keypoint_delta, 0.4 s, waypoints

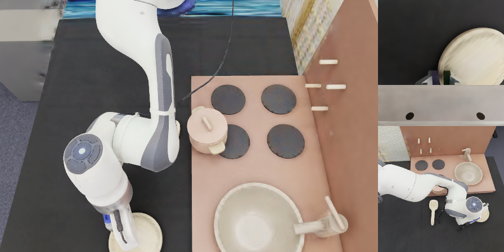R -164 726 121, 8 98 -20, 36 -22 -91, 7. Camera 749, -1 89 45, 100 1 0

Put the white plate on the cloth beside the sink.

R501499499503499494498502507
